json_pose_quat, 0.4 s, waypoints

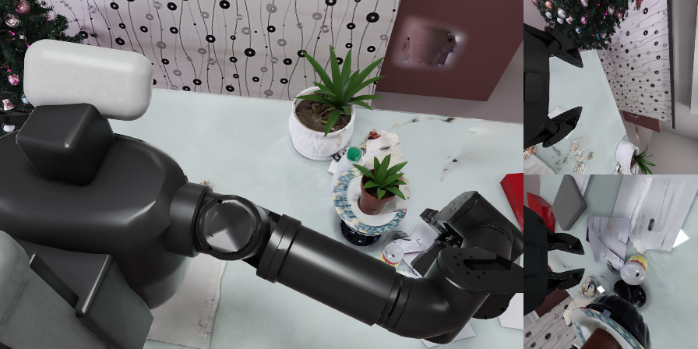R 346 -628 89, 52 5 -86, 44 84 31, 34. L 378 449 233, 75 -30 -59, -38 -92 -2, 92. Camera -282 -331 1127, 54 13 -83, 23 -97 0
{"right": {"position": [0.346, -0.628, 0.089], "rotation": [0.251, 0.264, 0.926, 0.098], "gripper": 0.034}, "left": {"position": [0.378, 0.449, 0.233], "rotation": [0.079, 0.873, -0.177, 0.447], "gripper": 0.092}}

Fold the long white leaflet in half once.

{"right": {"position": [0.345, -0.628, 0.109], "rotation": [0.253, 0.263, 0.926, 0.098], "gripper": 0.092}}
